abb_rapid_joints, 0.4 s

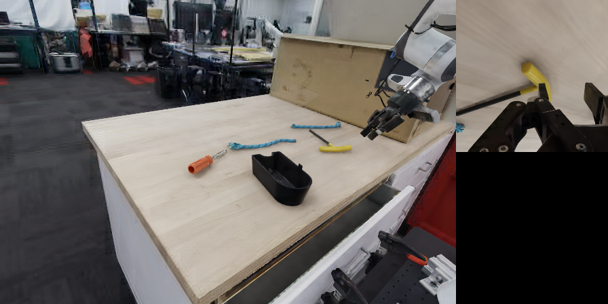R joints -4 26 -49 -118 52 103 -127, 423 -304 79, 25 53 -81, -74 64 20, 47. Camera 103 563 385, 68 -56 -47, -59 -80 8
MoveAbsJ [-4.2,25.7,-49.3,-117.6,51.6,103.4,-127.5], vmax, fine, tool0;
g_MoveTo 46.6;

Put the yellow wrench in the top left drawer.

MoveAbsJ [-10.4,33.0,-42.0,-101.9,47.3,94.2,-149.9], vmax, fine, tool0;
g_MoveTo 45.7;
